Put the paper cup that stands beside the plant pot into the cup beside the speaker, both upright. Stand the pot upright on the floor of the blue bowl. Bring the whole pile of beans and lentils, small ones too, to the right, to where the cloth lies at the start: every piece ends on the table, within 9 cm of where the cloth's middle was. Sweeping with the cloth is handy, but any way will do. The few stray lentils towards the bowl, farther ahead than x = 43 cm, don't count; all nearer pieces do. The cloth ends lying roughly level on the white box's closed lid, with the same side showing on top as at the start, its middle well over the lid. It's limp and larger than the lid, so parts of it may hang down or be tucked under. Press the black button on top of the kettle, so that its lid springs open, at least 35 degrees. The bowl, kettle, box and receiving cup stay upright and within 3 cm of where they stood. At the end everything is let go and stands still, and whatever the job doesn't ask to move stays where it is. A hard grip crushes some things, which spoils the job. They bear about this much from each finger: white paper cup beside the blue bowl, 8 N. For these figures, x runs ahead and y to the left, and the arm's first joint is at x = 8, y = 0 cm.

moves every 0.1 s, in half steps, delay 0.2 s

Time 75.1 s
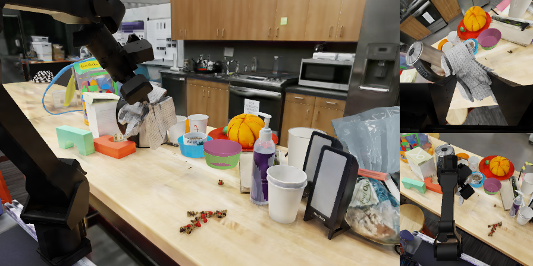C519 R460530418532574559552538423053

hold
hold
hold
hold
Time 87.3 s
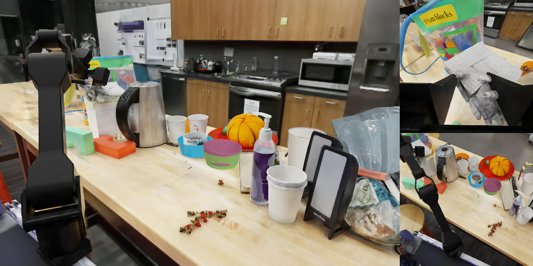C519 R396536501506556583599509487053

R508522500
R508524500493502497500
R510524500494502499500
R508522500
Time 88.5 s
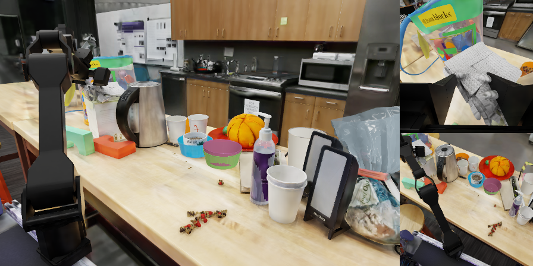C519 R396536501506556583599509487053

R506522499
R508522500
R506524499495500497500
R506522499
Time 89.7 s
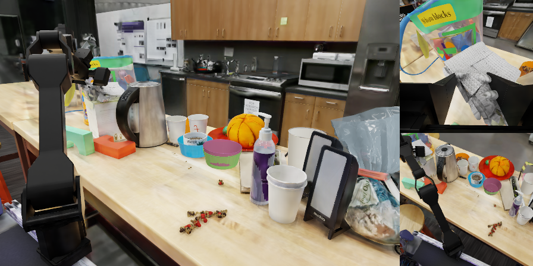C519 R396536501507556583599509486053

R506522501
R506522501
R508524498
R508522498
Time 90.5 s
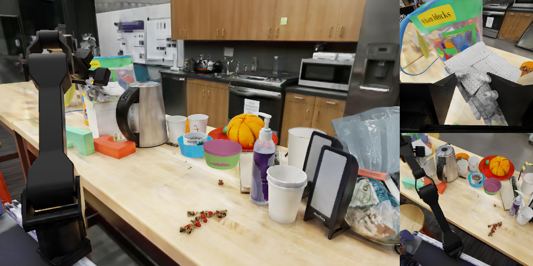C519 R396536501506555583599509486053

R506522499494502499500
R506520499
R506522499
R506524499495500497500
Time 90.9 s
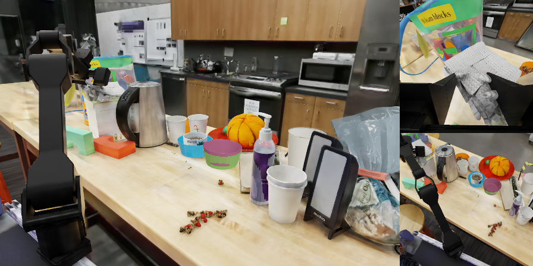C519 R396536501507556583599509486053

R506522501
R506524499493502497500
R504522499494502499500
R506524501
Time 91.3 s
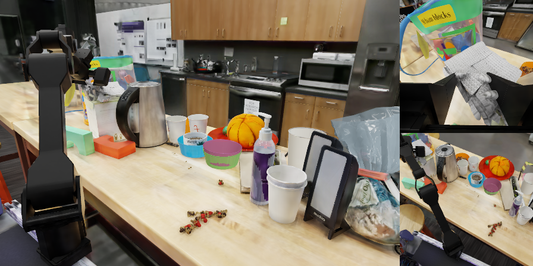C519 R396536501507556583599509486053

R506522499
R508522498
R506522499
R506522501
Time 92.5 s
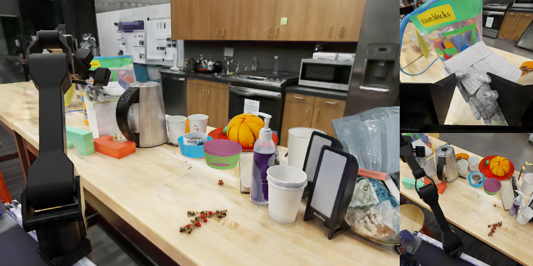C519 R396536501507555583599509486053

R506524499493502497500
R506522499
R508524498
R504524499
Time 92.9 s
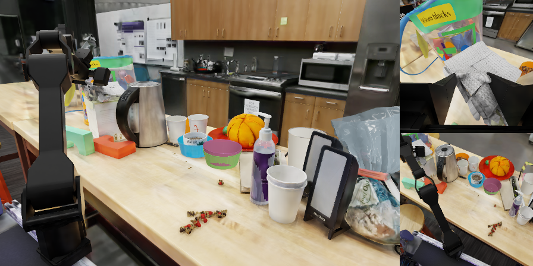C519 R396537501507556583599508486053

R504522499
R506520501
R506520501496500499514
R506522499496500499509
R506522499
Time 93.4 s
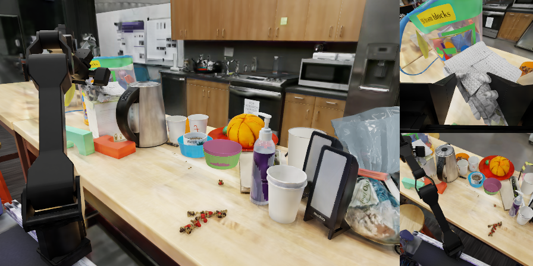C519 R397537501507556583599508486058

R502516500496500499495
R504508501
R502506502
R504506499
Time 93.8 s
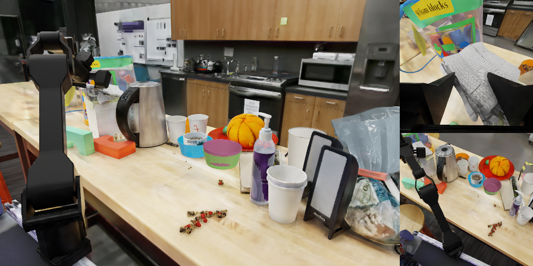C519 R397539501507558581599508486062

R504506499
R503494495498498502505
R502484491499496506505
R506476489500496508500
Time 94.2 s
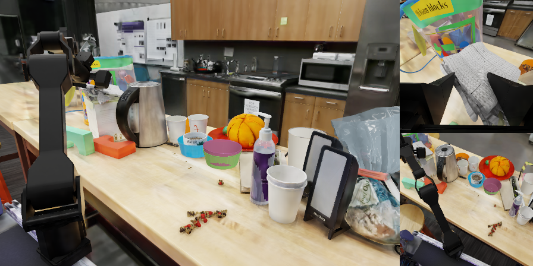C519 R397539501507558581599508486065

R502470487502494508500
R500462488502494510500
R498468492503496507500
R498470492503494504506
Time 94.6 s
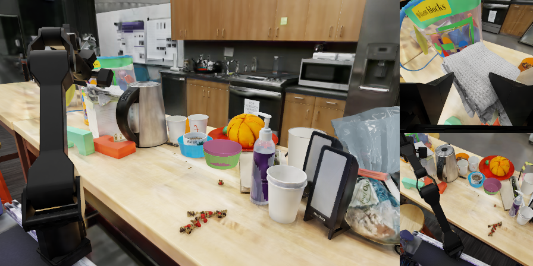C519 R399536498502560580599512489068

R498470488503492504506
R497464486503490504500
R499462486501490504500
R502462487501492504500
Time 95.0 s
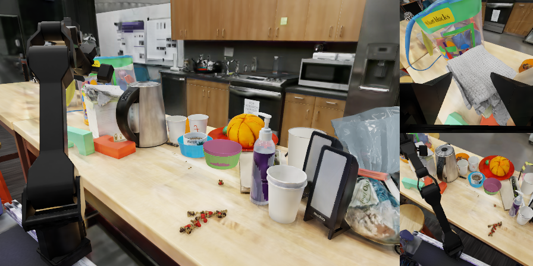C519 R399532496497560580599515493075

R500472490503494504500
R500472490503494504500
R500468488502492502500
R497462484502490502500
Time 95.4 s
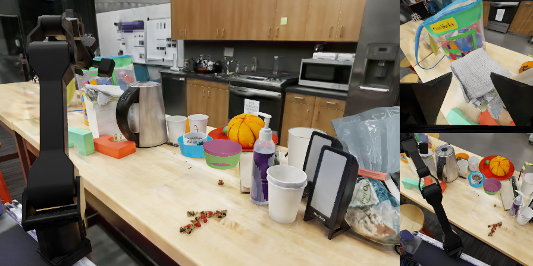C519 R400528494493560580599516496075

R501460485505490503500
R499464486503490504500
R500472490502492502500
R499482494
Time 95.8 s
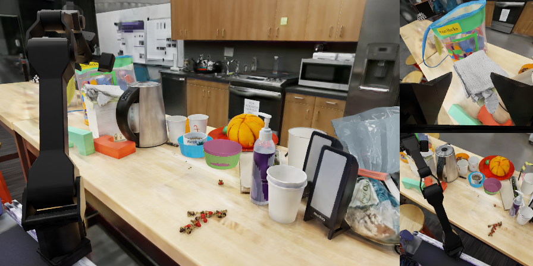C519 R400523492488560579598517502075

R498488498
R496490499
R498492498
R498488498
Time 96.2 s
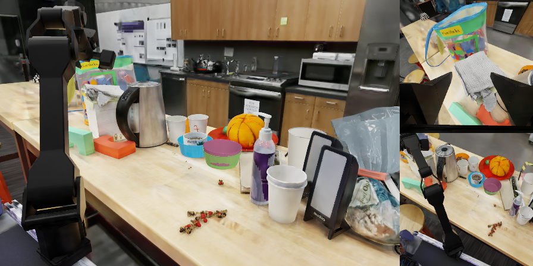C519 R401521491486560579598517504075

R500494500
R498496500
hold
hold
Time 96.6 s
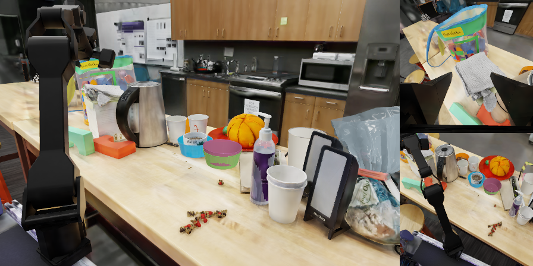C519 R400520491486559579598518504075

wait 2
R530500496497502496500
R601502483491506487500
R682506461484510479500
R718508435479512476500
R693506422480510479500
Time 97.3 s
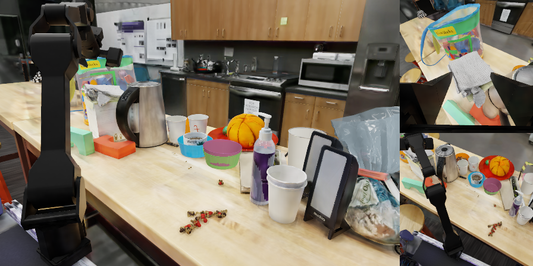C519 R419520488493564577599511500075

R622506438485506487500
R550504472493502495500
R507502495
hold
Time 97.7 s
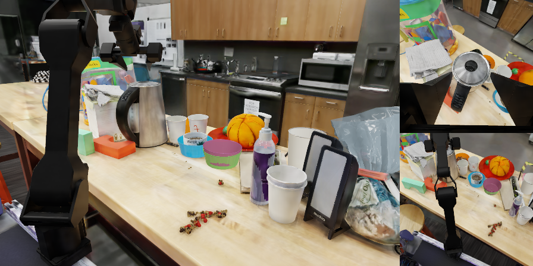C519 R446520477503571570600501495075

hold
hold
R500504508500500500494
R499510516500500500494
R502512520500500500488
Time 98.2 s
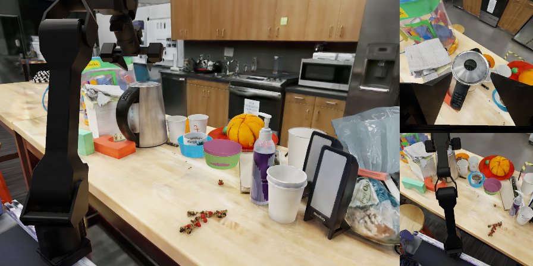C519 R446520477503572570600501495069

R502510522500500500488
R502508520500500500488
R501508518500500500488
R501508514500500500488
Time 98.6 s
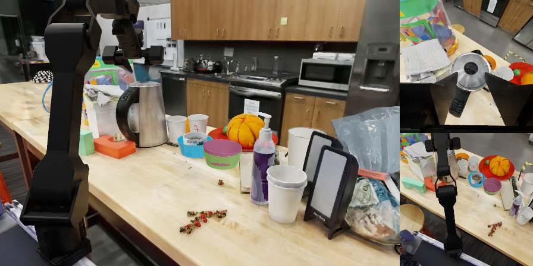C519 R446523481503572570600501495051

R500510512500500500488
R500510510500500500494
R502510512500500500488
R502510510500500500488
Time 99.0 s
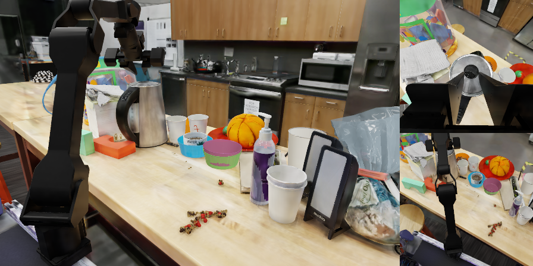C519 R446525484503572570600501495031

R500510508500500498488
R499512506500500498496
R501516506500500500489
R503516504500500500506
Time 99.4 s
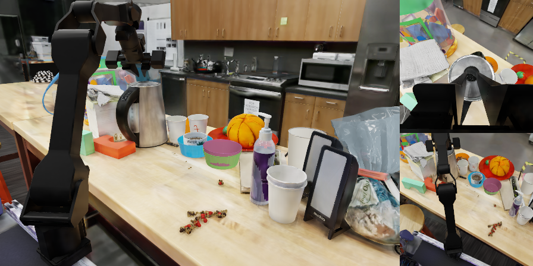C519 R446527485503572570600501496000

R501516504
R500512502
R500514502500500500506
R500510500500500500505
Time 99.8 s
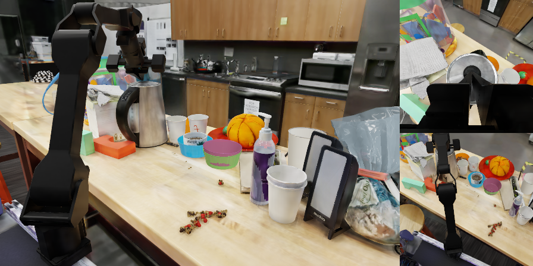C519 R446530486503572570600501495000

R502506500500502500505
R500500492498500500507
R501494485498500500507
R501488482
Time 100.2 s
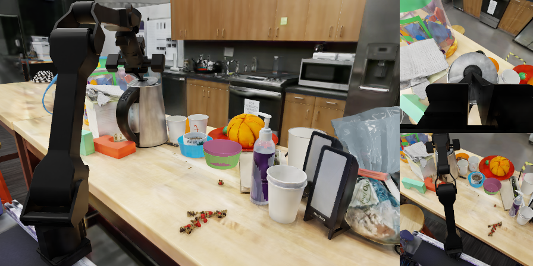C519 R446528486502570571600501496004

R500484480
R498478480
R498476480
R500484488
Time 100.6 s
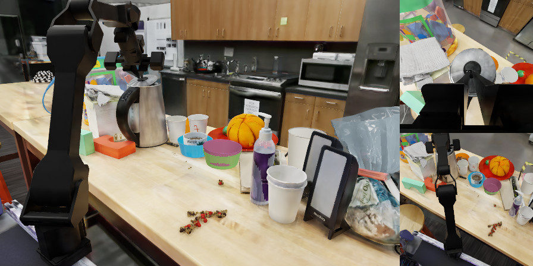C519 R446526482502572570600501496007

R500484488
R501480484
R500476480
R501478482
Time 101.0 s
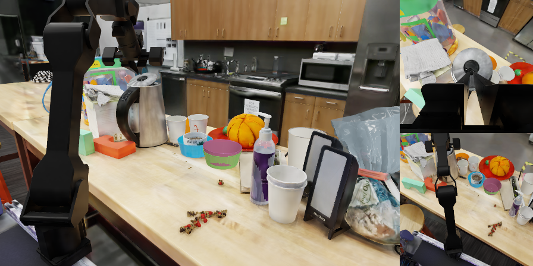C519 R446522479502572570600501496007

R499478482
R500476480
R501484485
R501482485500500500540
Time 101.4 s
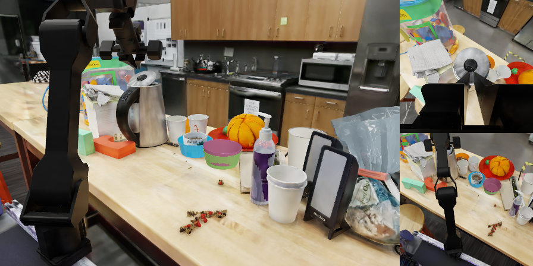C519 R445517475502571570600501496007

R499482484498500500540
R498478480500500500540
R500478480500500500540
R500478480500500498528
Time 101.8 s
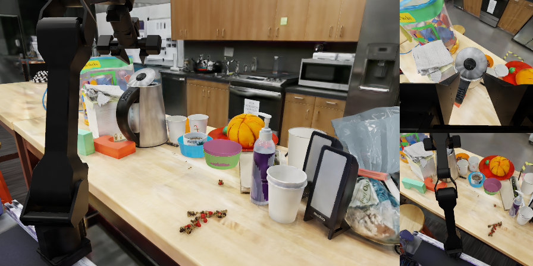C519 R445514473502572570600501496051

R500478480500500498510
R502486487
R499494496
hold
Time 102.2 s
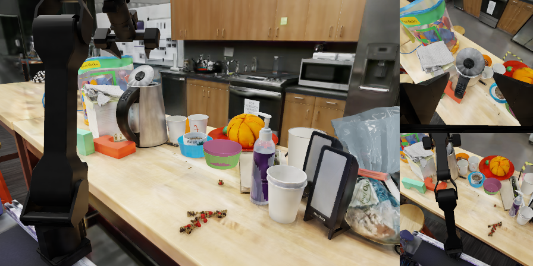C519 R445509469503571570600501496086

hold
hold
hold
R504502501
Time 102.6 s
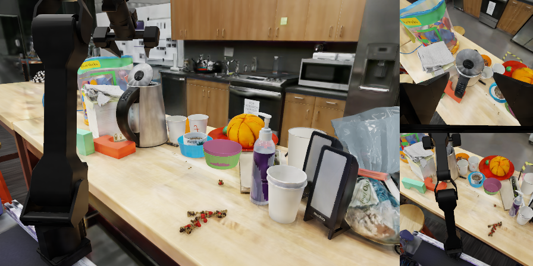C519 R445509469503571570600500496086

R512510500497500496500
R524520495492498491500
R538528495489494488500
R549538490487492484500
R560546486484492481500
R568554483480490479500
